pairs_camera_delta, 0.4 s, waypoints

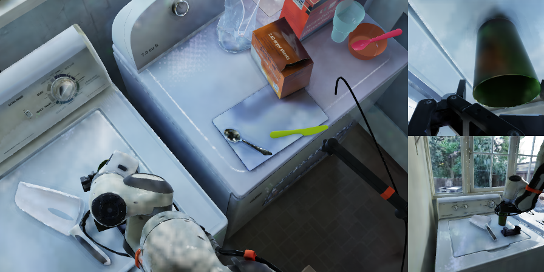R -252 91 1249, -19 -16 97, -95 27 -14, 84. Camera 1295, 0 -34 -94

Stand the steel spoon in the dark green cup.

position x=+14 y=-3 z=-61 rotation rx=-0.2 ry=+0.8 rz=+2.9 grip=+1
